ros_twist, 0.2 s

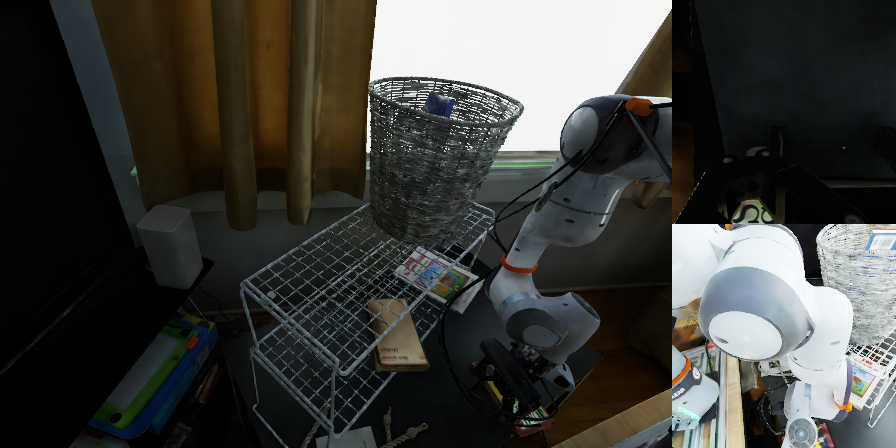R 284 -73 11, 0 38 -93, 100 -3 -2, 74. Camera 26 450 871, 73 -30 -61, -34 -94 5

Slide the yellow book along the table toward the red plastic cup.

twist: {linear: {x: 0.002, y: 0.001, z: 0.000}, angular: {x: 0.00, y: 0.00, z: 0.00}}
gripper: {position: 0.075}
